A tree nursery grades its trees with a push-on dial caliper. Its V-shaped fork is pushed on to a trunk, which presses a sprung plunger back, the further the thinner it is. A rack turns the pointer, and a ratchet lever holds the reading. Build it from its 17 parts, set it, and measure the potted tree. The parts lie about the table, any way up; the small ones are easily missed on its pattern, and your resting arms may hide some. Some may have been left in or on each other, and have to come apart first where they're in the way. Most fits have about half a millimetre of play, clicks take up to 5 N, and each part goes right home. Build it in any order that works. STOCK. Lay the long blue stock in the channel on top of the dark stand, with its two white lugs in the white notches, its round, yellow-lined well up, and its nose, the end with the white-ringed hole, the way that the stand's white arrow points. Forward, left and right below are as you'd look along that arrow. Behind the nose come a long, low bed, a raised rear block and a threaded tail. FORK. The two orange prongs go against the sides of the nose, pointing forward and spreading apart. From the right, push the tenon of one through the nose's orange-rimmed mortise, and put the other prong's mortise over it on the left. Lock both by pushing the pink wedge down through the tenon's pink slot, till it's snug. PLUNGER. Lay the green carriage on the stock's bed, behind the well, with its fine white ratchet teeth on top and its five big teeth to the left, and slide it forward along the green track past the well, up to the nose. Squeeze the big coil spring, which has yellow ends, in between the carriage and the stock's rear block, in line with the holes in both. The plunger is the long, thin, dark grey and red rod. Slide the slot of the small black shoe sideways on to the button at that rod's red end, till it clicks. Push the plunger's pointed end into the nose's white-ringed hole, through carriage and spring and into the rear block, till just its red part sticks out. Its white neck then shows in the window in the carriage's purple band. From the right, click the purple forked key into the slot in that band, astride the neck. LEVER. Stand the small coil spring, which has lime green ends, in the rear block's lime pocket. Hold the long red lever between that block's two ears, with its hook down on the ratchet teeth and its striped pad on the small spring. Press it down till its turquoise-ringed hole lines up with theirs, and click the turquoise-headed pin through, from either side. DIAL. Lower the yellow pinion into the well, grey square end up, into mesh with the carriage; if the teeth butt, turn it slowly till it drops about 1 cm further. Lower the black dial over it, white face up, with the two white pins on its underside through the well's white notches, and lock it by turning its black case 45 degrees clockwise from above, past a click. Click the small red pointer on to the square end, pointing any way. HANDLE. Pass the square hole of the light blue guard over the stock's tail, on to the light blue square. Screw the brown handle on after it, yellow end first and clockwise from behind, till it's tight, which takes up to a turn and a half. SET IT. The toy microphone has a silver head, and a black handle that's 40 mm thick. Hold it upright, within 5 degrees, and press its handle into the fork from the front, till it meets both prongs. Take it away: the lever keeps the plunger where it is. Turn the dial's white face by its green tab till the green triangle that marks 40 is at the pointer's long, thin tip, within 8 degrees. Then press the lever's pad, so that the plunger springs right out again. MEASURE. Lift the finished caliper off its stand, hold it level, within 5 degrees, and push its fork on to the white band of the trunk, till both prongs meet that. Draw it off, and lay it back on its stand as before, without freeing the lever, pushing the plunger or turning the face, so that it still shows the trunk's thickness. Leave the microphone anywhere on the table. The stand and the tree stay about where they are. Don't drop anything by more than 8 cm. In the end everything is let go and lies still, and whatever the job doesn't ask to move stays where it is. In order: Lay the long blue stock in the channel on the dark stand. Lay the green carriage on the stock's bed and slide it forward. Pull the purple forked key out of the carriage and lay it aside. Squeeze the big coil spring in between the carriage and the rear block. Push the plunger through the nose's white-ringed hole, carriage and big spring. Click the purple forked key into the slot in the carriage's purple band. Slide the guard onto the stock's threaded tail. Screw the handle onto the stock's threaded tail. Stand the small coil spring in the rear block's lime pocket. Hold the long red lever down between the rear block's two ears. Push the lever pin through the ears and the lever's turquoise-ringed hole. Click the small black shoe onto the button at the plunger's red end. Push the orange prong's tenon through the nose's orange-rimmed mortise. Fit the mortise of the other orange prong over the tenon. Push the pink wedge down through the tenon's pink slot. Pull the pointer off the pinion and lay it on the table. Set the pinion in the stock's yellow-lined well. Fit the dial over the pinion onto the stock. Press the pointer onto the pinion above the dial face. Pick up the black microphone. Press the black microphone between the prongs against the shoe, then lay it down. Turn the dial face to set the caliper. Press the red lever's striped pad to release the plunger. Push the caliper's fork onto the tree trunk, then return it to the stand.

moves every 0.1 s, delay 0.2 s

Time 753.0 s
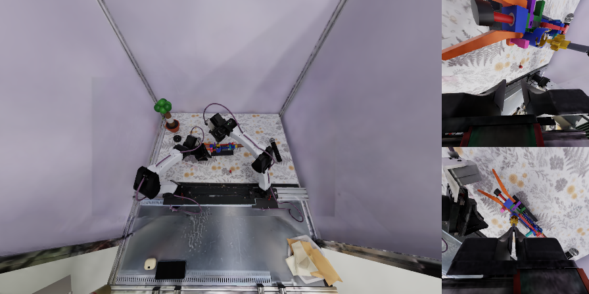C560 R492693372463586534566500575006 L478715350560576527574435517036

R500496500 L501498503
R499496500
R499496500
R499496500
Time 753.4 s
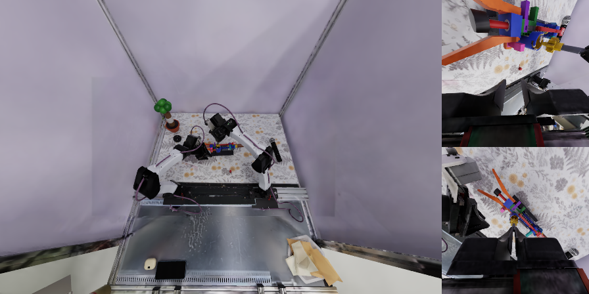C560 R492693372463586534566500575006 L479714352560574530574435514036

R500496500
R499498501
R498499502
R498503502
R498506503
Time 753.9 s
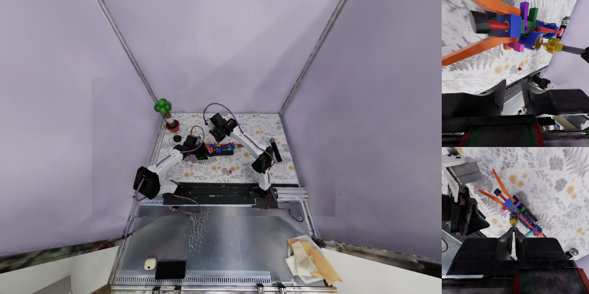C560 R492692372462586534566500575006 L479714352560574530574435514036

R498508503
R498508503
R498507503
R498506503
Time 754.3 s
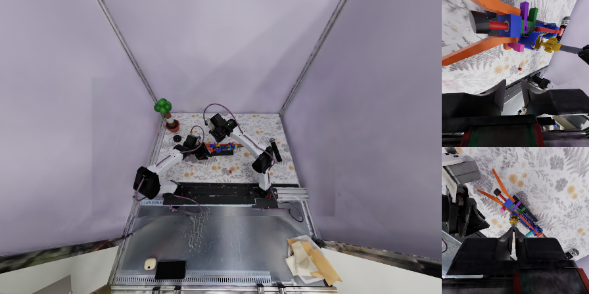C560 R492694372463586534566500575006 L479714352560574530574435514036

R499507502
R500508501
R499506501
R498503502
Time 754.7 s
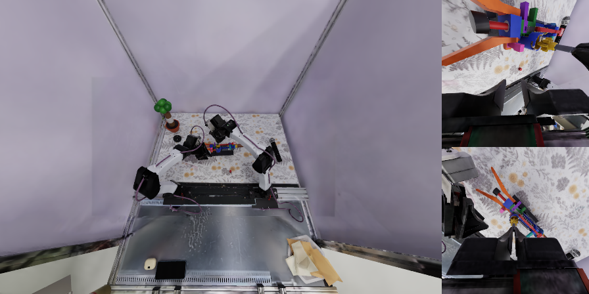C560 R492696372463586534566500575006 L479714352560574530574435514036

R497501504
R498501503
R499501502
R499501502
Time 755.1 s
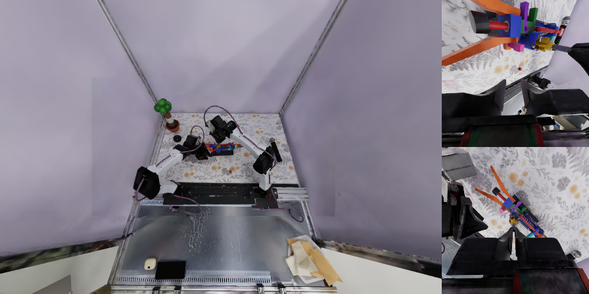C560 R492697372462586534566500575006 L479714352560574530574435514036

R499501502
hold
hold
hold
